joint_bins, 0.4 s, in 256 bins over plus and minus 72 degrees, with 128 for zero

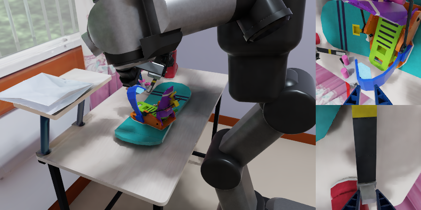R joints -52 -57 65 -88 -37 77 -129, 445 -364 83, 28 -41 -87, 96 11 26, 17. L joints -59 73 -65 -114 -72 -42 48, 338 75 218, 2 -65 -76, -5 75 -65, 15. Camera -64 816 601, 35 -79 -50, -91 -41 0

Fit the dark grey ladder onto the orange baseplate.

164 94 113 80 136 79 159 0 128 128 128 128 128 128 128 36
